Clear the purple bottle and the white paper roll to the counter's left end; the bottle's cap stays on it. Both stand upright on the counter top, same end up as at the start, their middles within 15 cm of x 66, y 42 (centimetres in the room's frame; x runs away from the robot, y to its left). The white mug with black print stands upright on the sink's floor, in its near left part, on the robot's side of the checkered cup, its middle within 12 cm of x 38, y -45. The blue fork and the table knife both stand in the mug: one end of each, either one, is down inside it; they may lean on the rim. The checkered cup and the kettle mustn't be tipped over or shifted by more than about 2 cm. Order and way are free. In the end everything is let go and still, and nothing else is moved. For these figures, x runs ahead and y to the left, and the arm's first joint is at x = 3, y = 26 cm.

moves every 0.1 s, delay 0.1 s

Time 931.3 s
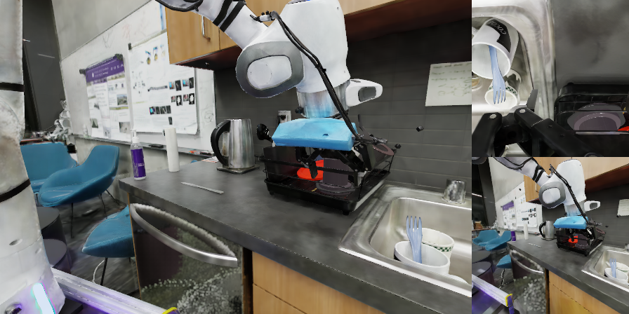C512 R552542368527593525431501572088e431428344

R455488527495519509500
R455489527496519509500
R455491527496520510500
R455491528497520511500
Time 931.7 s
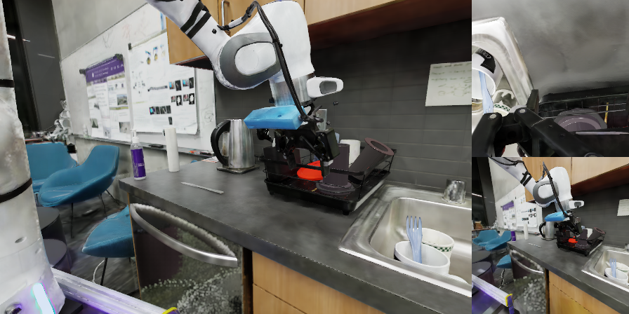C512 R540539376522597513444502583088e424425341

R455492530497521511500
R456492531497522512500
R457493532497522512500
R459494532498523512500
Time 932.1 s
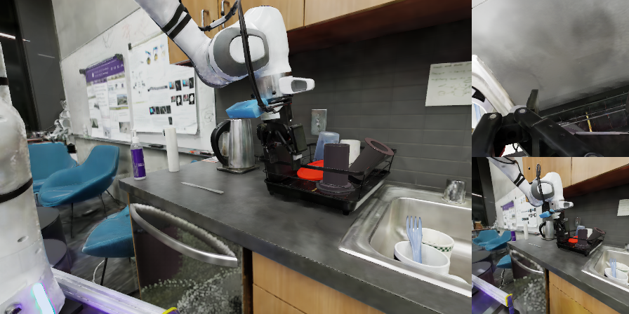C512 R528538386514599505462501593088e420424339

R462494533498523512500
R464495533498523512500
R464497534498522513500
R465498536499522513500
